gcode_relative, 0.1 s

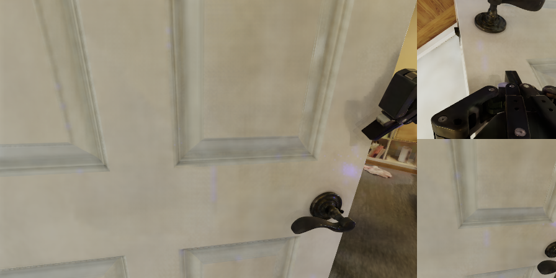R 380 179 295, 54 -13 -83, 52 83 20, 0. Camera 403 540 361, 63 -71 -30, -75 -67 1

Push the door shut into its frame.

G91 G1 X5.2 Y-4.4 Z-0.1
